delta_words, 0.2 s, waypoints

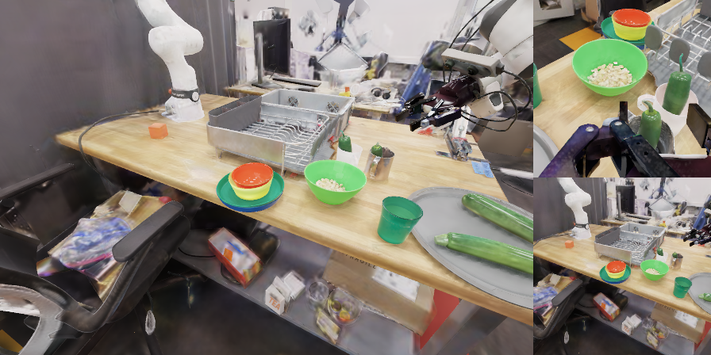R 377 208 611, -87 48 -15, -20 -6 98, 58. Camera 390, 1 54 84, 100 -1 0

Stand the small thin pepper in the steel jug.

R right 1 up 2 near 1 tipaway 0 open 1
